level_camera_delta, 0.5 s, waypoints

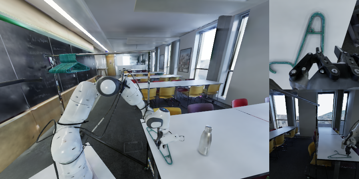R 196 663 563, 0 100 -2, -96 -1 -28, 40. Camera 732, -1 28 96, 100 3 0

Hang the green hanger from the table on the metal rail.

R509537495501499499499
